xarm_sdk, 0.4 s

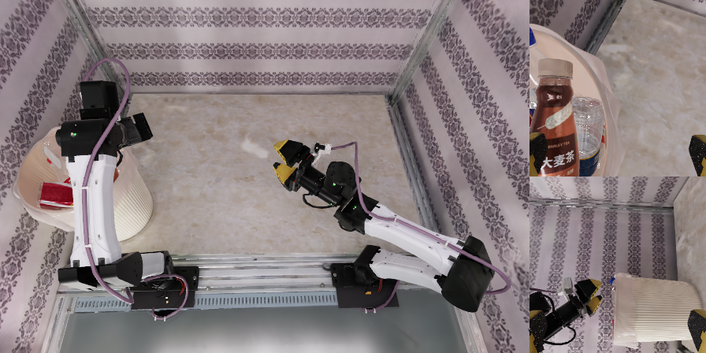R 243 -31 303, 64 77 0, 3 -3 -100, 92. L 283 364 355, 60 30 -74, 42 -91 -3, 92. Camera -181 25 950, 49 -3 -87, -3 -100 2
right.set_servo_cartesian([242.9, -31.0, 303.3, -90.2, -2.7, -39.6])
right.set_gripper_position(845)
left.set_servo_cartesian([283.1, 364.3, 354.9, -177.8, -42.0, 23.3])
left.set_gripper_position(841)

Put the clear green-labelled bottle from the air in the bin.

right.set_gripper_position(850)
left.set_servo_cartesian([296.8, 299.1, 344.0, -179.4, -44.3, 20.7])
left.set_gripper_position(850)
